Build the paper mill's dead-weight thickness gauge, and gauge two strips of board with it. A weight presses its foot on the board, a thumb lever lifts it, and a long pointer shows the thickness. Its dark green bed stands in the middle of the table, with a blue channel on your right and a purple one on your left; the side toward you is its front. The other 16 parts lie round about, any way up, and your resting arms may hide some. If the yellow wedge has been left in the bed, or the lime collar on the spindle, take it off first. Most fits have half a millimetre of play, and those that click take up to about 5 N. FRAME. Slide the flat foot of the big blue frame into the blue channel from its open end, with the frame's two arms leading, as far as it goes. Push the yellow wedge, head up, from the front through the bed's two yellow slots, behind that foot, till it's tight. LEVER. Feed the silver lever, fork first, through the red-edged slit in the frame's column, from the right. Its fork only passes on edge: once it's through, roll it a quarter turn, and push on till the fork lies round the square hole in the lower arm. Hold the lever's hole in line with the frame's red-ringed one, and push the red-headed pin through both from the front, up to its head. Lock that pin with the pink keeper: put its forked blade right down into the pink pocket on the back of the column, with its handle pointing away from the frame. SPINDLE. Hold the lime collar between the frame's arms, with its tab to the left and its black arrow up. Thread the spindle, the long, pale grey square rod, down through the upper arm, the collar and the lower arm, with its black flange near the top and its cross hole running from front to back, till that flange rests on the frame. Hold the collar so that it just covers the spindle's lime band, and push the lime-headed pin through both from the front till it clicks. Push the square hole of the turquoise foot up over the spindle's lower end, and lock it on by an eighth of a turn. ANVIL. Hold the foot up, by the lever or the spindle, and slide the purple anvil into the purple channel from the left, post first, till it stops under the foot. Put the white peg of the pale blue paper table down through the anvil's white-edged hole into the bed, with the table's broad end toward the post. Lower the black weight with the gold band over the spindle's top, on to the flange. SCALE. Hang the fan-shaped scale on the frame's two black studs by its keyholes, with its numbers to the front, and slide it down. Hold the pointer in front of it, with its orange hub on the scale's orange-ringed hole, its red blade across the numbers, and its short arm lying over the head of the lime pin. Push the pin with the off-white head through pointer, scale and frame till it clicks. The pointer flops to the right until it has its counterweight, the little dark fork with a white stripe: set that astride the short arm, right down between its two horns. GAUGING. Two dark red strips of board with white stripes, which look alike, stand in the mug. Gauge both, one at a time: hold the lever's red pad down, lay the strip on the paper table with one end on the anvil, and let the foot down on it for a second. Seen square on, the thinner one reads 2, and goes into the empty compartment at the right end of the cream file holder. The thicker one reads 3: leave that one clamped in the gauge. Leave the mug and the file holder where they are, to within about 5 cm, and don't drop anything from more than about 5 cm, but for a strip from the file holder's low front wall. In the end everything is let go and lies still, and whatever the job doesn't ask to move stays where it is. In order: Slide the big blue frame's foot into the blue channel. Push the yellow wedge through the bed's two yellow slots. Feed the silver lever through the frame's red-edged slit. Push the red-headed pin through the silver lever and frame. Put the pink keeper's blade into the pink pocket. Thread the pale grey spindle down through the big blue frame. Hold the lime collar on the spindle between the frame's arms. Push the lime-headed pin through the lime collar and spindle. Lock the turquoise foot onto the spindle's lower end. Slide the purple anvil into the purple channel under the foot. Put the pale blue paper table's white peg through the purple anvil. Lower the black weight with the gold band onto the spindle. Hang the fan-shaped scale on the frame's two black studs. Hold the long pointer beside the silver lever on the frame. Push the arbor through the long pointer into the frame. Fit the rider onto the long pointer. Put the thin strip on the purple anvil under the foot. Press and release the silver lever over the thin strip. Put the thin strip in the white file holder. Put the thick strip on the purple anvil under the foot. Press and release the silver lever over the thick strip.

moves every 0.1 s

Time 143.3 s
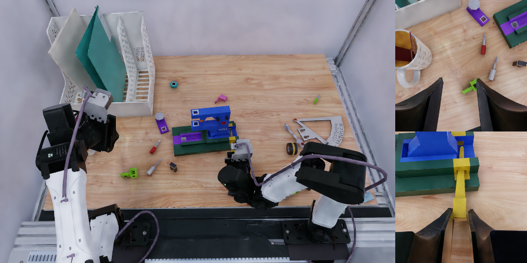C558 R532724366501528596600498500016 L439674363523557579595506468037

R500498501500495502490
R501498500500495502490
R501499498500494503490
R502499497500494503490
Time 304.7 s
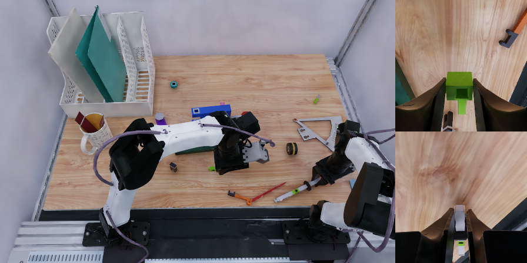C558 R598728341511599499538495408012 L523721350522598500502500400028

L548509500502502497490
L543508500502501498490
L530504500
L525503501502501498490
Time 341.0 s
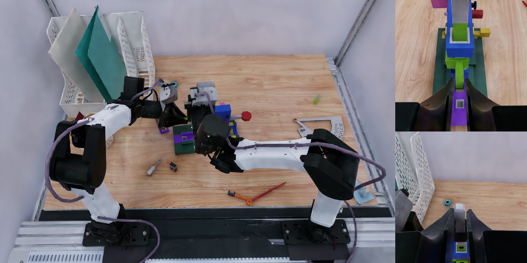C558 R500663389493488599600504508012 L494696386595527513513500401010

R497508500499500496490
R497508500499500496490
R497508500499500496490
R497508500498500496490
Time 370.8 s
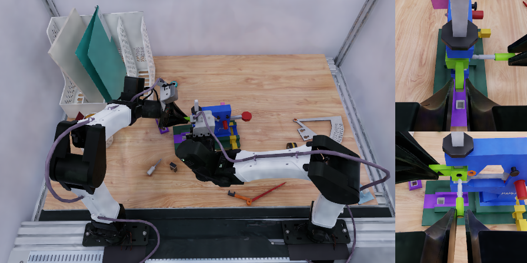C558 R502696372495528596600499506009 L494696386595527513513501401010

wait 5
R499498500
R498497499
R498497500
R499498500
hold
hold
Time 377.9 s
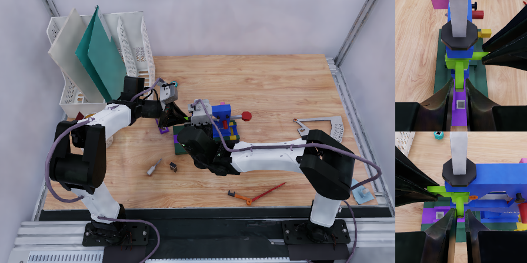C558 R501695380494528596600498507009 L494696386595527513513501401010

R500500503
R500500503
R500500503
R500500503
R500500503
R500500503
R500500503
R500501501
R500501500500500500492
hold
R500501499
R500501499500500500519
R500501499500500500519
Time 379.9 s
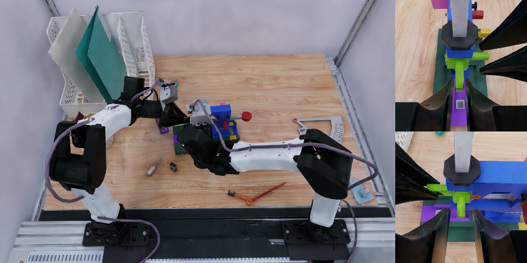C558 R500697381493529595600497508027 L494696386595527513513501401010

R503494500
R503494500
R502495500
R501496500
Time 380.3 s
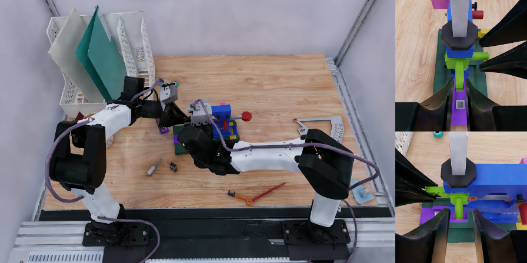C558 R501696381495528596600497507027 L494696386595527513513501401010

hold
hold
R500502499
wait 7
R501502499
R501502499500501499500
R503501492
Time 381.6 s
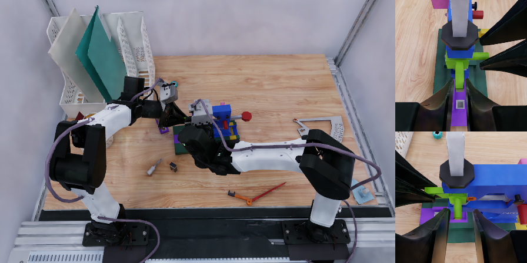C558 R501696381495528596600497506027 L494696386595527513513501401010

R504499485
R504499485
R504498483
R505498485
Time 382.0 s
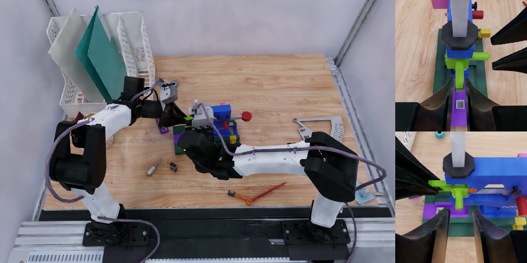C558 R501694377494527596600499507027 L494696386595527513513501401010

R506501484499502498500
R506503485499502497500
R505503487498502497500
R505503489499501497500
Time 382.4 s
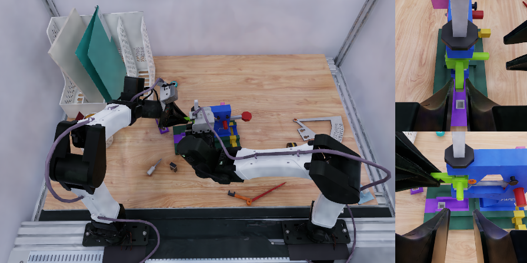C558 R502694373494527596600499506027 L494696386595527513513501401010

R504502489
R502500489499500498500
R503500490
R504501493
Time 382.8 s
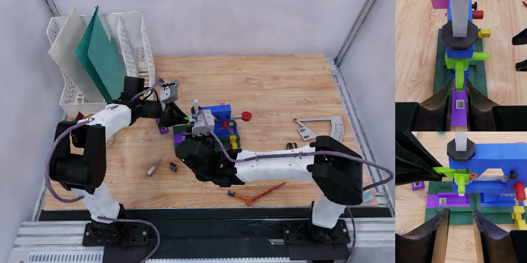C558 R501693371494527596600499507027 L494696386595527513513501401010

R504502496
R504502498
R503502498
R503502498
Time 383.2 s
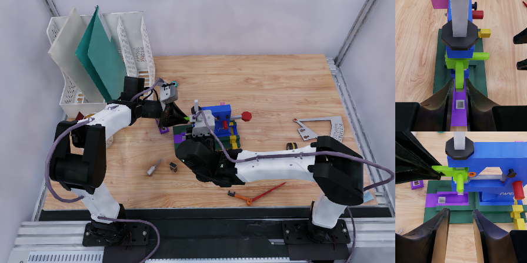C558 R502694370494528596600498507027 L494696386595527513513501401010

R502501498
hold
hold
hold
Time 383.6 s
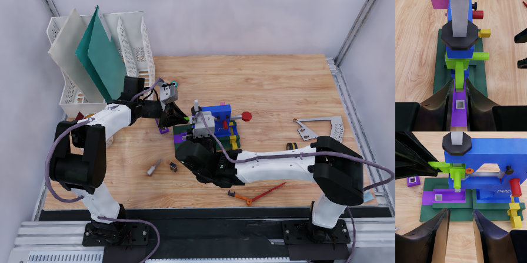C558 R503694370495528596600496506027 L494696386595527513513501401010

R499498501
R498498501
R498498501
R498497501
R498497501
R498497501
R498498501 L500501499500500500514
R498498501 L500501498500501500510
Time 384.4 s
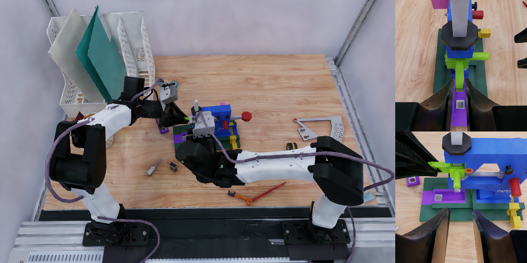C558 R503694370495528596600496506027 L494696386595527513513501401015

R498498501 L494501497499501501509
R499498501 L487500496
L480498495
L476493496
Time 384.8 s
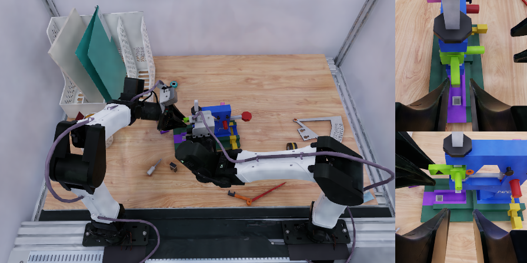C558 R503694370495528596600496506027 L492697384595529511512500401020

L474489499
L477486498500500498500
L481485497498500499500
L484484497497500499500
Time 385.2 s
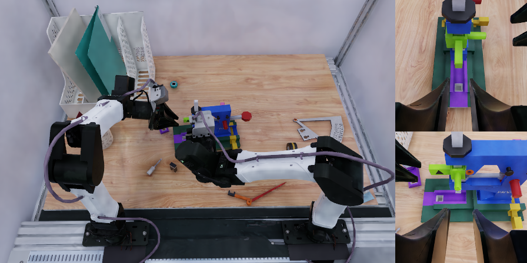C558 R502694370495528596600497506027 L486696385595530512513499401020

L488475502496498502500
L491468506496496504500
L492462519496492508500
L491459530496487513500
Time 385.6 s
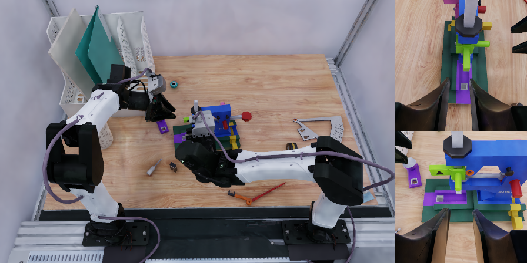C558 R502694370495528596600497506027 L484686389593533515516501401020

L491460542497481517540
L491468549497477518540
L492484549495474516533
L492495550495473514505
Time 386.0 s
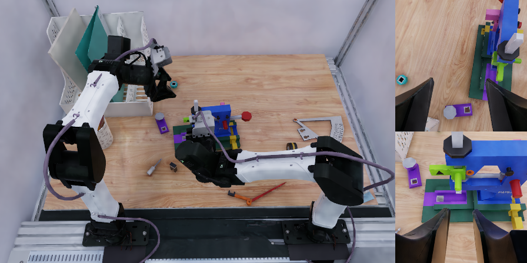C558 R502694370495528596600497506027 L483673403584544532531509405061

L490501540495476511500
L491497544500475508500
L491493549504473506500
L493492553507470504500
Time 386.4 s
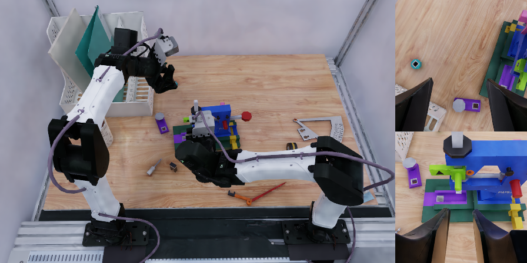C558 R502694370495528596600497506027 L482674414572552547548511413062

L493493556509469502500
L493496555510468500500
L491499553511468497500
L490507549511467495500
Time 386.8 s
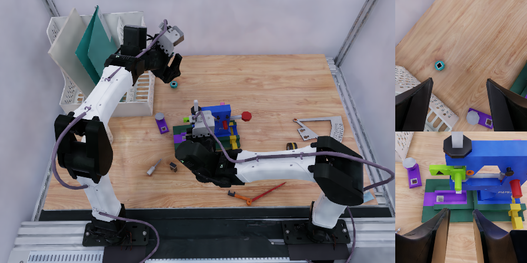C558 R502694370495528596600497506027 L482673426558548567567518428062

L489516545511468493500
L489522541511469491500
L489522539512470490500
L489522535513471488500
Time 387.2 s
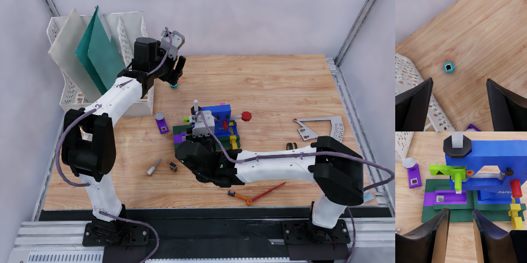C558 R502694370495528596600497506027 L481683434542541581583519447062

L488520532514473487500
L488522528515475486500
L487524525515476486500
L487525522514478487500
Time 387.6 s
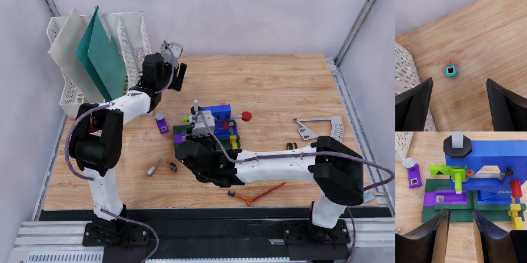C558 R502694370495528596600497506027 L479694439529532590593514465062

L487526520514479487500
L487526517513481487500
L487527515513483488500
L487528512511485489500
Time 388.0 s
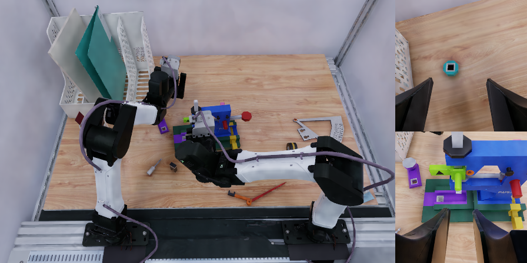C558 R502694370495528596600497506027 L478708442519525595597509478062

L487527510510487490500
L487524508509489492500
L487521507508490493500
L487515507507491494500
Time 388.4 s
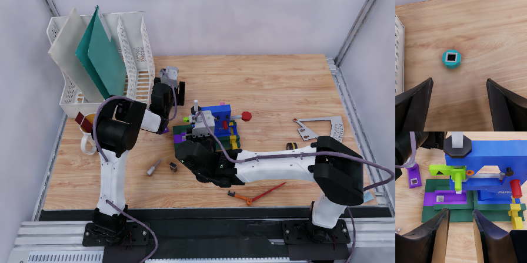C558 R502694370495528596600497506027 L476718443514521597599505484062

L488512507505492495500
L488510507504493496500
L488509508503493497500
L488509508503494498500
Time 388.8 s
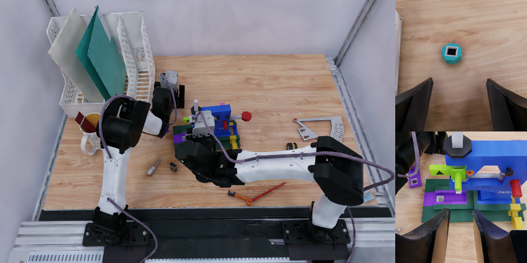C558 R502694370495528596600497506027 L476723443513520597599504486062

L490506508503494498500
L491501511503494498500
L492497514504494498500
L492494517504494498500
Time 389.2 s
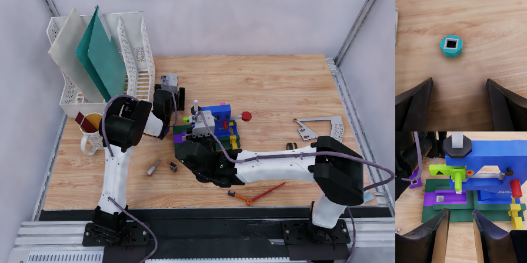C558 R502694370495528596600497506027 L476726444513521597599504486062

L492494517504495498500
L492494514504495498500
L491496511503495498500
L491496509502495498500
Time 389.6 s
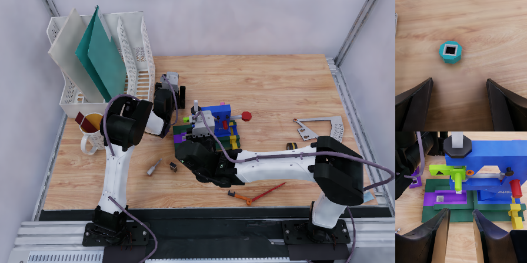C558 R502694370495528596600497506027 L476726445513520597599504486062

L491496509503495498500
L491495509503495498500
L491495509503495498500
L491495508503495498500
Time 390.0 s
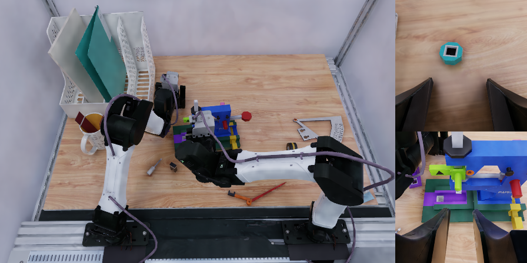C558 R502694370495528596600497506027 L476726446511520597599503488062

L492495506502496499500
L493496505502497499500
L495497503
L498498501
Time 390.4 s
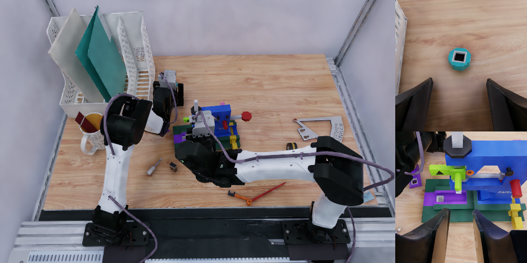C558 R502694370495528596600497506027 L473725448508518598600503491062

hold
L502501499
L502501499
L502501499
L502501499
L501501499
L501501499
L501501499
L501501499
L503501501499504500500
L505502503499507500500
L505501505499509500500
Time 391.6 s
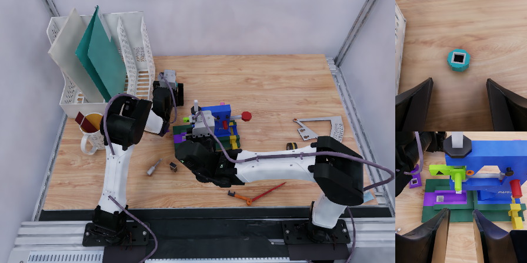C558 R502694370495528596600497506027 L474725448509517598599502490062

L503501508499509501500
L501502509499509501500
L500504509498510501500
L501506509498509502500
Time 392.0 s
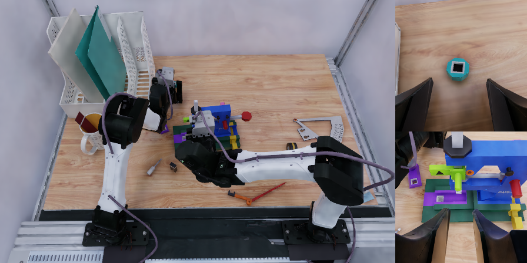C558 R502694370495528596600497506027 L474723451517516597598500483062

L501507510498509502500
L501507507498507503500
L502507507498505503500
L502507506498503503500
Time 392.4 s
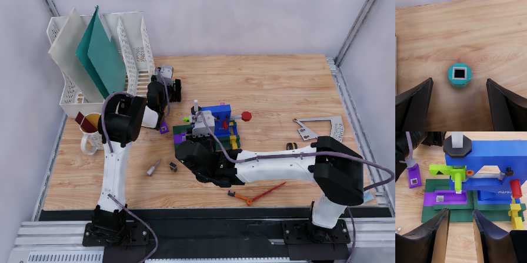C558 R502694370495528596600497506027 L474724454522516596598500478062

L502506509499502503500
L501507507499502503500
L500508506499501503500
L500510505498501503500
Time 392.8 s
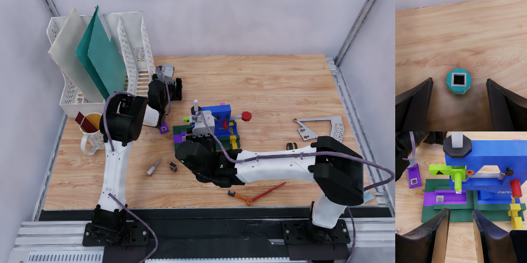C558 R502694370495528596600497506027 L475725456522516596597500478062

L499508504499501502500
L499506502
L499505501
L499503501
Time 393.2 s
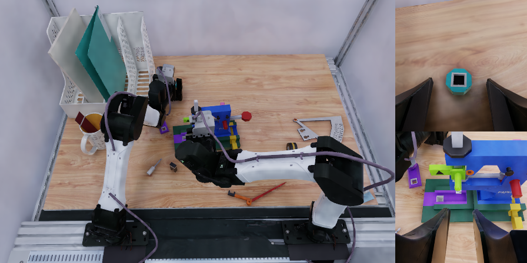C558 R502694370495528596600497506027 L475726456522516596597500478062

L498503501
L498502501
L498502501
hold
hold
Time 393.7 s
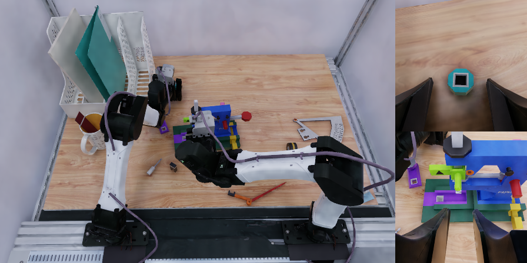C558 R502694370495528596600497506027 L474726457522516596597501477062

hold
hold
hold
hold
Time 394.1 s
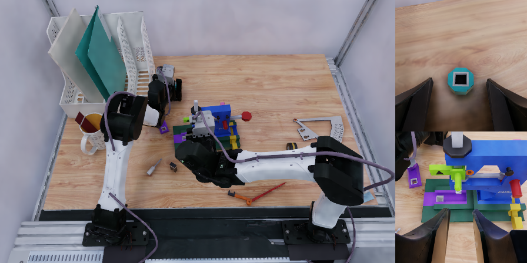C558 R502694370495528596600497506027 L475727457523517596597502477062

hold
hold
hold
L501500500500500500460
L501499500500500500460
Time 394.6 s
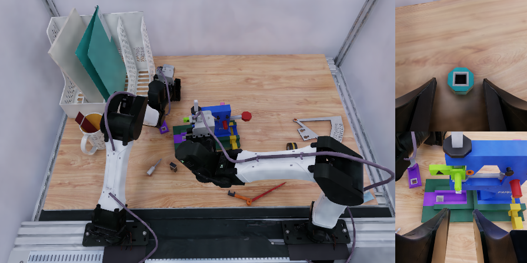C558 R502694370495528596600497506027 L475727457523517596597502477053

L500500500500500500460
L500499500500500500471
L500499500500500500472
L500499500500500500471
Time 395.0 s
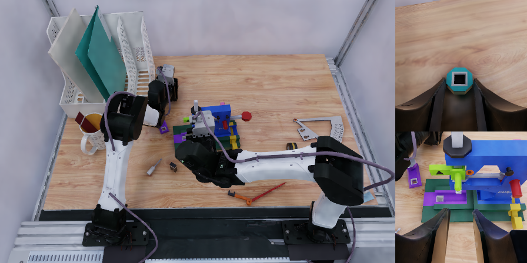C558 R502694370495528596600497506027 L475727457523517596597502477030

hold
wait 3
R502498499498498496530 L500494499499500500490
R504495499495496491530 L499489498498500501490
R504485501491491486523 L501480498497501501490
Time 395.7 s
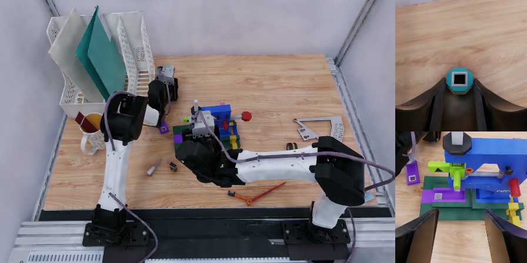C558 R503694369494530595599493508056 L475727457523518596597502477030

R502474504488488483500 L502472498496501502490
R498462510485482481500 L509470501496504504490
R497459512482478479500 L516469505497507505490
R499466511479473478500 L524470508498511507490
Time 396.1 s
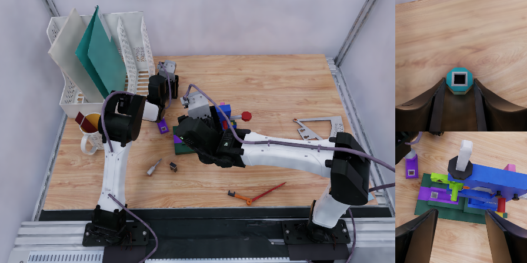C558 R503682374487542590595481523057 L475725457524525594597503474030

R501473509478470478500 L528473506497515508490
R502483506478468479500 L526475503497517509490
R502491504478467479500 L526478499496519510490
R500499503478466482500 L523481495496519509490
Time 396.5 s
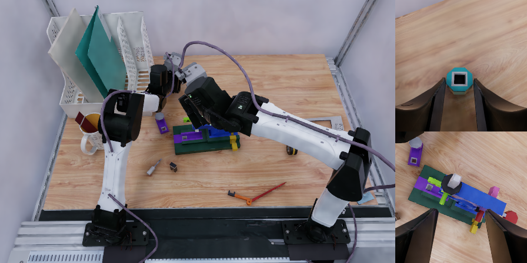C558 R505670380474558577583473549057 L480723460534532588592509461030

R499504503479465484500 L521482492496519509490
R500506501480465488500 L519483489496520508490
R499504500482466492500 L519483487496521507490
R498503499484467496500 L520482484497522506490
